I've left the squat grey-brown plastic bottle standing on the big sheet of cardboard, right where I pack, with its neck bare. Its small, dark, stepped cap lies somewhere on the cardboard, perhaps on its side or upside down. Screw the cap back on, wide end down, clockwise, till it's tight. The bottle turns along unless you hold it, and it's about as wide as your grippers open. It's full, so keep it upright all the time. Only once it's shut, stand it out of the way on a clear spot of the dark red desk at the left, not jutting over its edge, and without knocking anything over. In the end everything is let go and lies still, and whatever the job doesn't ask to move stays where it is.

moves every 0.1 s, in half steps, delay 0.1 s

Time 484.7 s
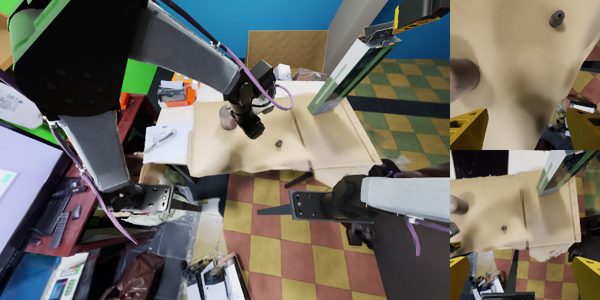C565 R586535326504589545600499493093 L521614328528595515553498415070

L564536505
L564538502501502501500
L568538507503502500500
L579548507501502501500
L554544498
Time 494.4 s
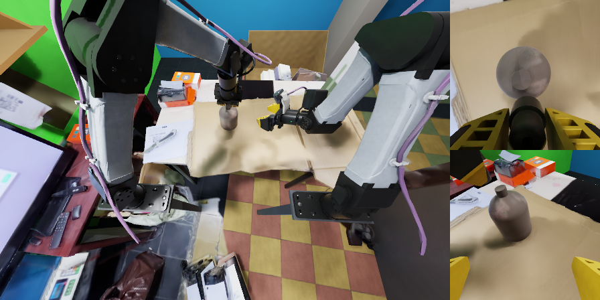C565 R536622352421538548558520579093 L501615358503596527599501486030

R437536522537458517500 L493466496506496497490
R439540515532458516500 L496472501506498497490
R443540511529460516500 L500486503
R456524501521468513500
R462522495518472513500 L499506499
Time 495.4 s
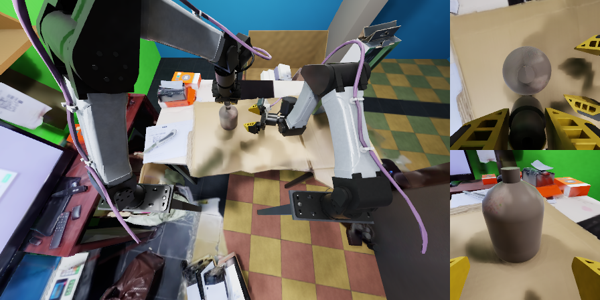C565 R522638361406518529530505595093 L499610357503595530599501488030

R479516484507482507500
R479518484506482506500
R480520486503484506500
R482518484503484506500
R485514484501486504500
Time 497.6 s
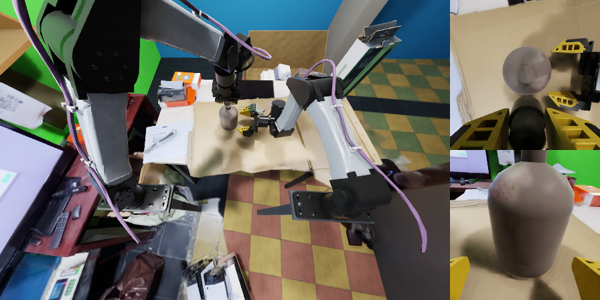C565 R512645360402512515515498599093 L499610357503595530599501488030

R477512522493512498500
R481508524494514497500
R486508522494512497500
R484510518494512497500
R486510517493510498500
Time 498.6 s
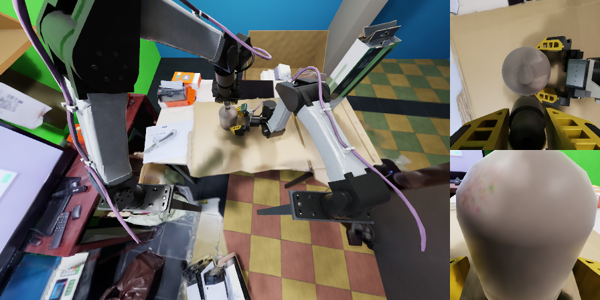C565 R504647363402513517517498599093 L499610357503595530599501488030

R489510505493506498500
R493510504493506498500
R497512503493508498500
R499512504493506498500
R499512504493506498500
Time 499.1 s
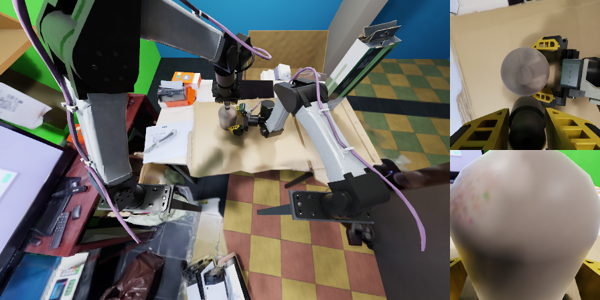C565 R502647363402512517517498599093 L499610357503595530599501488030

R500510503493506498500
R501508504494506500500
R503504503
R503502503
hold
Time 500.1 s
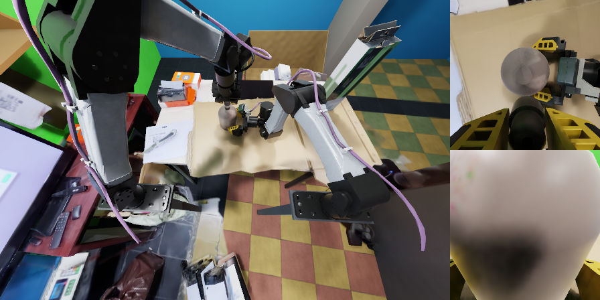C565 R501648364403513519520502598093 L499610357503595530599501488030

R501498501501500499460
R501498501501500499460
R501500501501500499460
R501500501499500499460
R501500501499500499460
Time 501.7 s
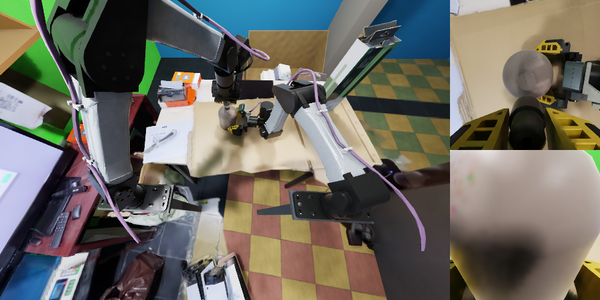C565 R501648364403513519520501598089 L498613360502596529599502488030

L511526528
L511526523
L514526523
L512526521
L512526521
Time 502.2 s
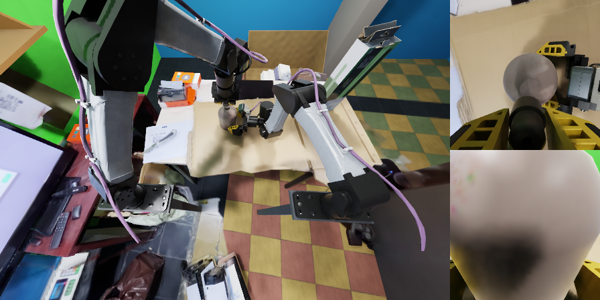C565 R501648364403514519520501598089 L498615361501596528599503488030

L511528520
L510532516
L510534516
L508534514
L507538513
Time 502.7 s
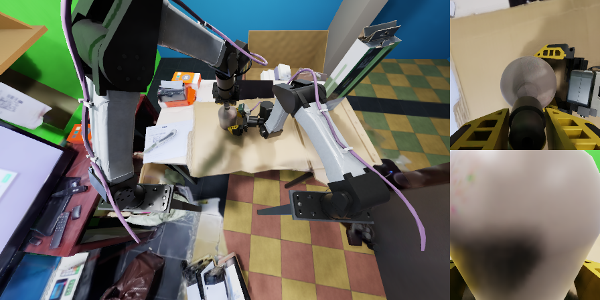C565 R501648364403514519520501598089 L499617362502596529599502488030

L505542511
L504538510
L504540510
L503542509
L503542509
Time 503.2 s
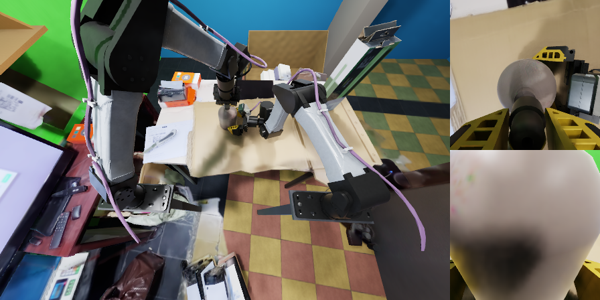C565 R501648364403514519520501598089 L499619363502595530599501488030

L501538507
L501532507
L500532506
L499532504
L499532504
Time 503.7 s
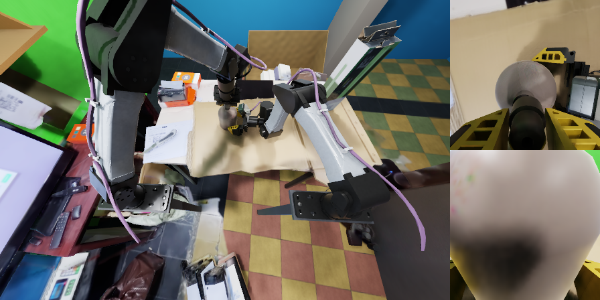C565 R501648364403514519520501598089 L500620364503595531599501488030

L501528501
L504518499
L504504499
L503504497
L501504499
L501504499
L501504499
L501504499
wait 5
L501502499497500500518
L501502499497500500518
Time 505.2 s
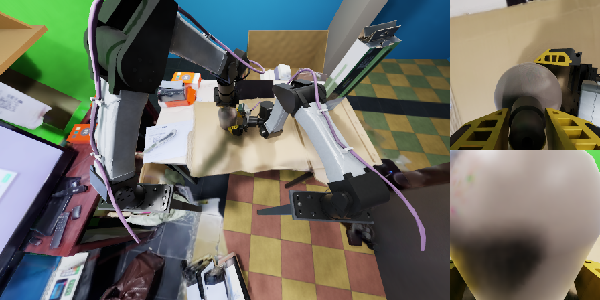C565 R501648364403514519520501598089 L499624364502595530599501488030

L501502499499500501516
L500488506
L501474510506498500500
L500474511507498499500
L501470510499498501500
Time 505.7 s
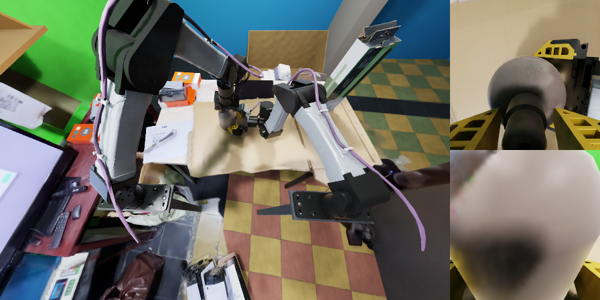C565 R501648364403514519520501598089 L499628363503596526599500487046

L501468510489498503500
L501464510476498504500
L493476498463498505500
L482500481450500509500
L474512461440502513500
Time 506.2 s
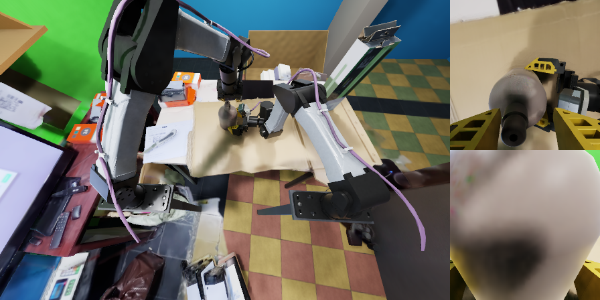C565 R502648364403514519520501598089 L503618369505597523599497488046

L470520451448458509500
L470520449459414504500
L471518447469378502500
L481516463479358501500
L483514474483346500500
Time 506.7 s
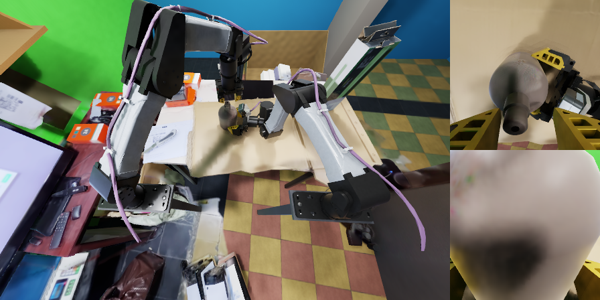C565 R502648364403514519520501598089 L501619367501600506597498523046

L488514479486340500500
L489514480487338498500
L490514481489338500500
L492514483489380500500
L490514484490422501500
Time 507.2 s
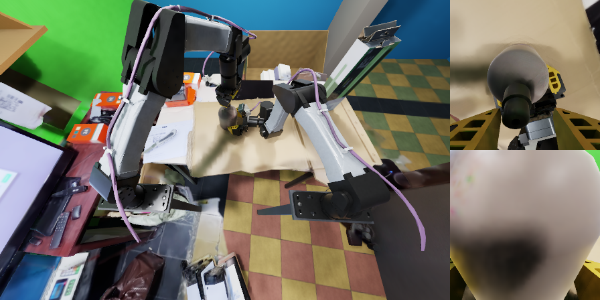C565 R502648364403514519520501598089 L501619366500600503543497590046

L490514484490458504500
L490514484490476504500
L490514484490484504500
L490514484490488504500
L489512486490492504500
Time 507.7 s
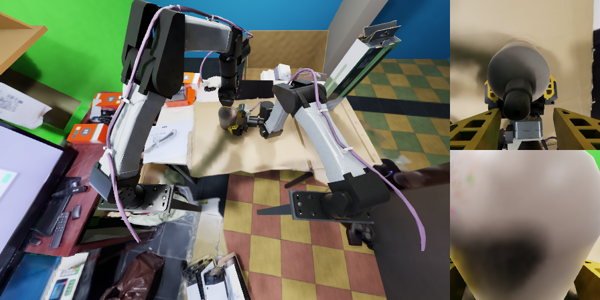C565 R502648364403514519520501598089 L501619366501600502521497598046

L490510487493496504500
L492504491
L494500494
L496500496
L497500497
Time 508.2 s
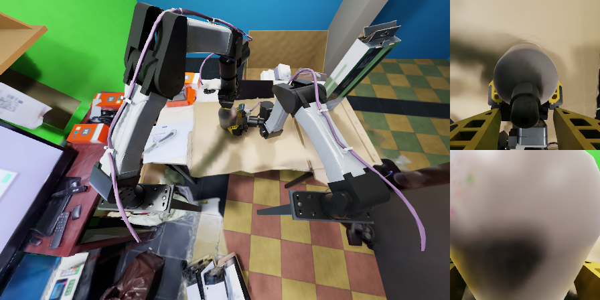C565 R502648364403514519520501598089 L500620364499600499518501598046

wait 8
L500496503
L500496503
L500502503
L500508503
L500510503
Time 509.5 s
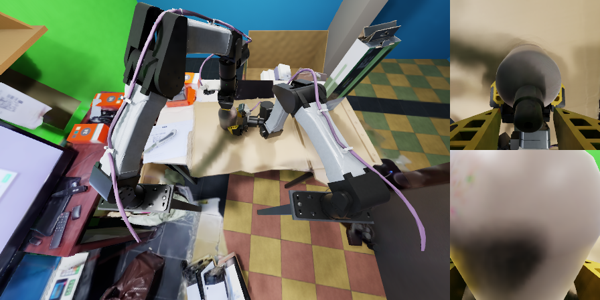C565 R502648364403514519520501598089 L500621363498600498518502598046

L503514506
L506518509
L507516510
L507516510
L508514511
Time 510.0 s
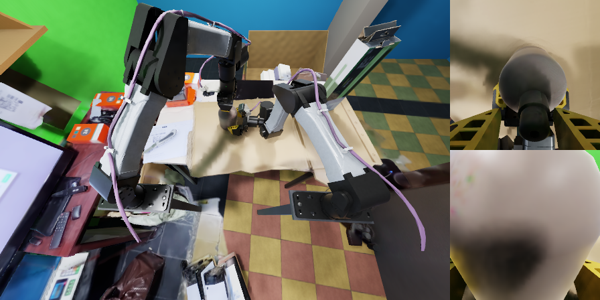C565 R502648364403514519520501598089 L499623362498600497518503598046

L507510513
L507510513
L508510511
L507510510
L504510507
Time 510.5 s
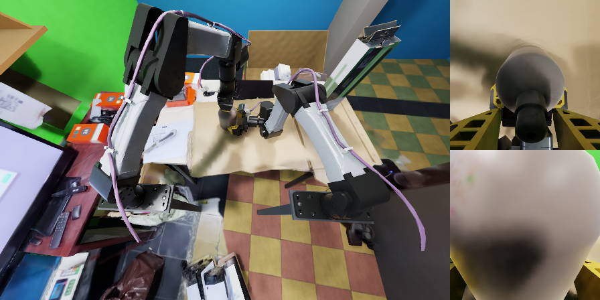C565 R502648364403514519520501598089 L499623363499600498518502598046

L503508503
L500508500
hold
hold
hold
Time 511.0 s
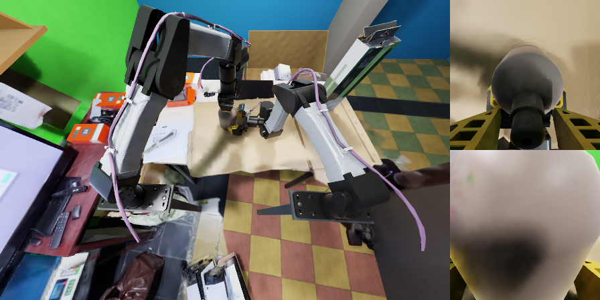C565 R502648364403514519520501598089 L500624364499600499518501598046

hold
L500500500500500500460
L500500500500500500460
L500500500500500500472
L500500500500500500472
L500500500500500500472
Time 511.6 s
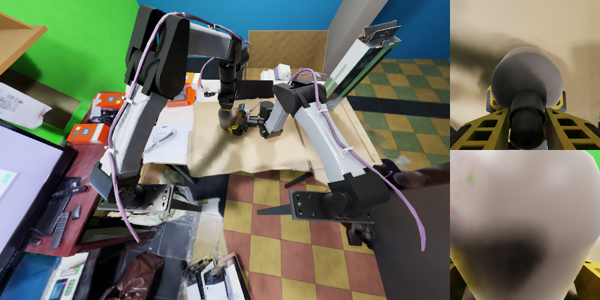C565 R502648364403514519520501598089 L500624364499600499518501598029

L500504500
L500508500
L500512500
L500516500
L500516500500532500490
L500516500500564500490
L500516500499588501490
L500516500499602501490
L500516500500608500490
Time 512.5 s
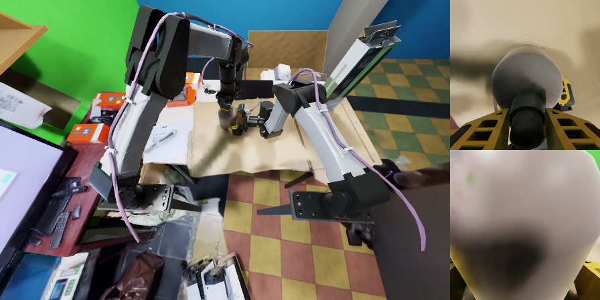C565 R502648364403514519520501598089 L500624364499600499544501590029

L500516500500612500490
L500516500500614500490
L500516500500616500490
L501516501500618500490
L501516501500628500490
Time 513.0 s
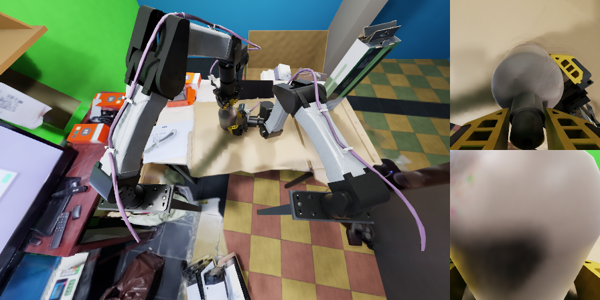C565 R501648364403514520520502598089 L499624364500600499586501551030

L501516499501640501490
R499500496 L501516499501644501490
R499500493 L501516499501644501490
R499500493 L501516499503642503490
R500500494 L501516496501646504490
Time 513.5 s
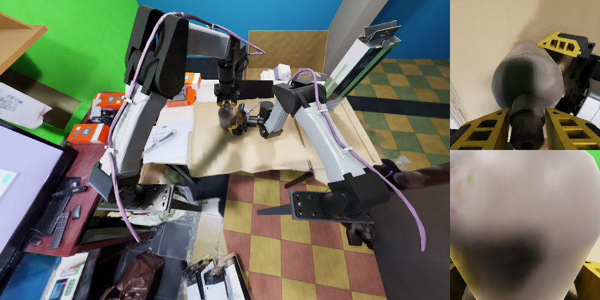C565 R501648364403514521521501598089 L499624365501600499600499491030

R499500493 L500516497501650504490
R499500493 L500514497501652504490
R499500493 L500514497501652504490
R500500494 L501514496501658504490
R499500493 L501514496500664503490
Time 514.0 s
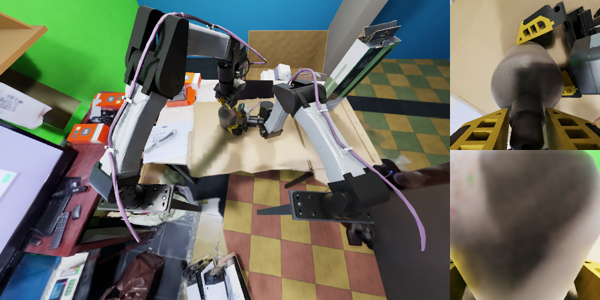C565 R501648364403514521521501598089 L499625365501600499571499430030

R499500493 L503514497500662503490
R499500493 L501514496500662503490
R500500494 L501512496500670503490
R499500493 L501512496500674503490
R499500493 L501512496500668503490
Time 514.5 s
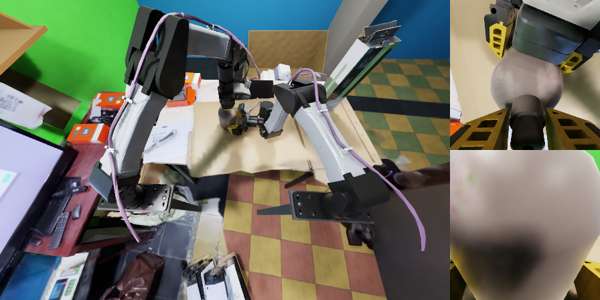C565 R501648364403514521522501598089 L499625365501600499505499400030

R499500493 L501512496500672503490
R500500494 L503512494500644503490
R500500494 L503512494500608503490
R499500493 L503512494500574503490
R499500493 L503512494500556503490
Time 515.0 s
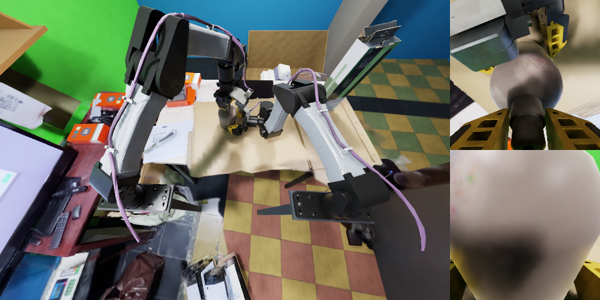C565 R501648365403514521522501598089 L499625365501600499448499415030

R499500493501496501514 L503512494500548503490
R500500494501496501505 L502512493500544503490
R499500493 L500512494500540503490
L503512494499524501490
R494500503 L506512494500512500490
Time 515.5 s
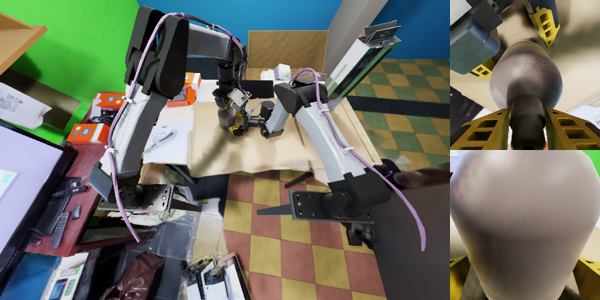C565 R503648363403514518519502598093 L499625365500600499433499426030

R494500506 L506512494
R518492499 L506512494
R538488496 L504512493
R552482494 L504512493
R544482496 L504512493
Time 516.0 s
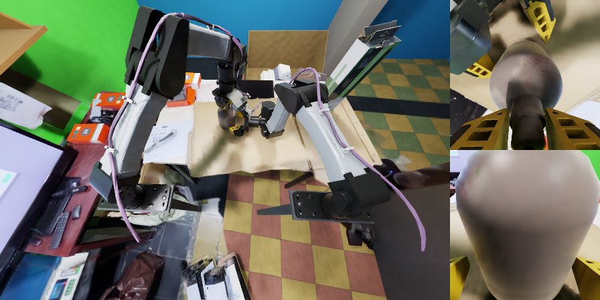C565 R504648362403514518518503598093 L498625365499600499428499430030

R540476503506502500500 L504512493497494500490
R536466523511506500500 L504510493497494500490
R536466529513510499500 L504510493497494500490
R536464534513510499500 L503510494499494499490
R536462546514514497500 L503510494499494499490
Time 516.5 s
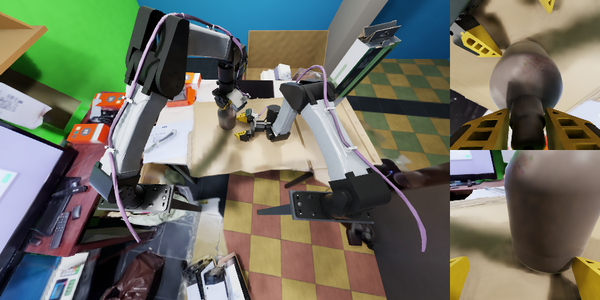C565 R510649355402514512513507599093 L499625365499600499428499431030

R536462549514514497500 L503510494497494500490
R535462547513516496500 L503510494497494500490
R533466546511514497500 L503510494497494500490
R532468544511514497500 L503510494497494500490
R526472547511516497500 L503510494497494500490
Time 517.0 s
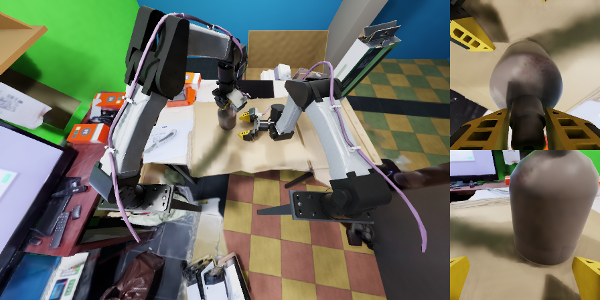C565 R513647355402513512512506599093 L499625365499600499428499431030

R521472547510516496500 L503510494497494500490
R518472547510516496500 L503510494497494500490
R518472547513516496500 L503510494497494500490
R518472550513516496500 L503510494497494500490
R516476545510514496500 L503510494497494500490
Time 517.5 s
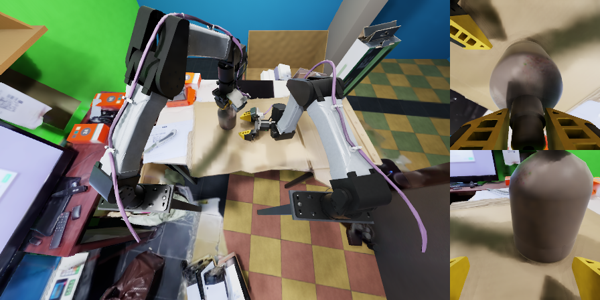C565 R514646355402512512513505599093 L499625365499600499428499431030

R512488536507514496500 L503510494497494500490
R507500521503510497500 L503510494497494500490
R501508510500506497500 L503510494497494500490
R501506504 L503510494497494500490
R500506503 L503510494497494500490
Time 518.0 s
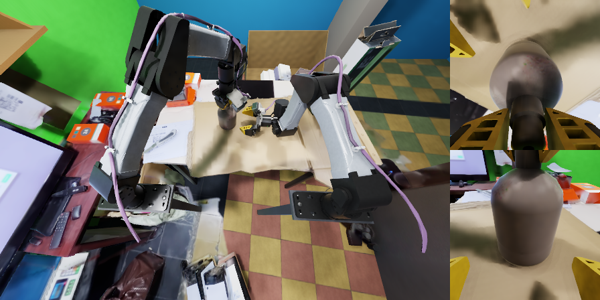C565 R516643360403513518518501598093 L499625365499600499428499431030

R500504500 L503510494497494500490
R499504499 L503510494497494500490
R499504499 L503510494497494500490
L503510494497494500490
L503510494497494500490
L503510494497494500490
R499504496 L503510494497494500490
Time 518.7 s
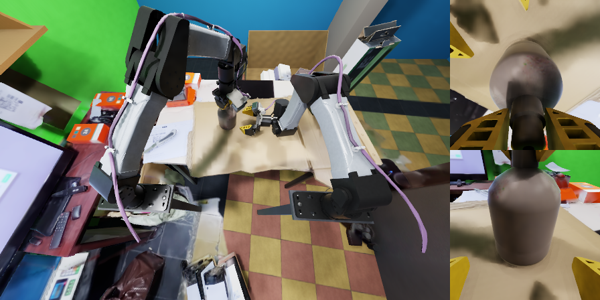C565 R516643361403514519519501598093 L499625365499600499428499431030

R499504496 L503510494497494500490
R500504494 L503510494497494500490
R500504494 L500464492497500500490
R499504496 L497418491497506500490
R499504496 L465394487500498500490
R499504496 L431370478500492500490
R499504496 L434372478500490500490
R499504496 L422376483503484497490
R501504496 L422382503511476492490
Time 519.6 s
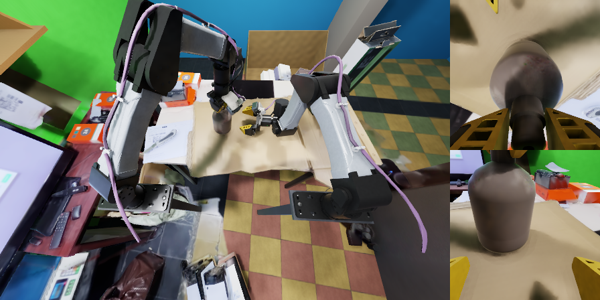C565 R516643361403514519519501598093 L492624359495600493429491431030

R500504497 L415386504516472490490
R500504497 L440388516517476489490
R500504497 L446394522521474488490
R500504497 L443400519523472489490
R500504497 L428404509521468490490
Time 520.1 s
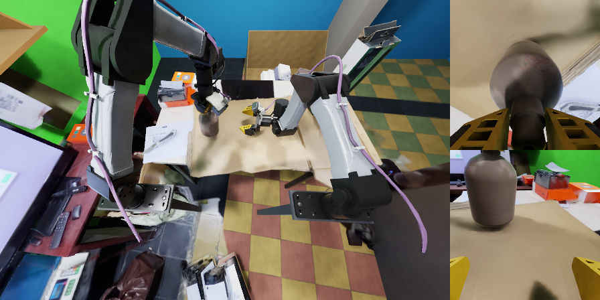C565 R516643361403514519519501598093 L477622355495599490436489424030

L442402515519470490490
L438406519521470490490
L436410517523468492490
L425412509521466493490
L440412513518470493490
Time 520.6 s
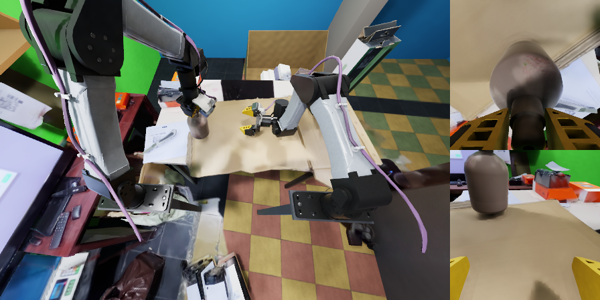C565 R516644361403514519519501598093 L463621351496599490448490415030

L438414516520470495490
L433418515521470493490
L421420507520466495490
L436420512518472496490
L435422513518472496490
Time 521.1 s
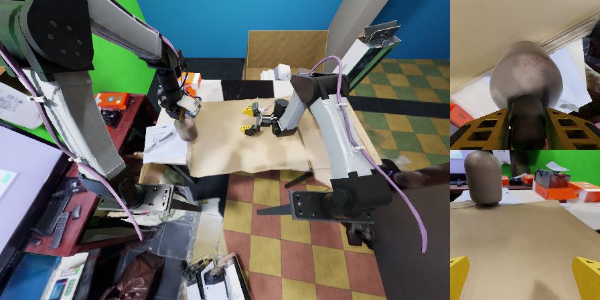C565 R516644361403514519519501598093 L448620348498599490462490408030

L433426512521472496490
L421426505520468497490
L433424509518472496490
L432428510517472497490
L429430510520474497490
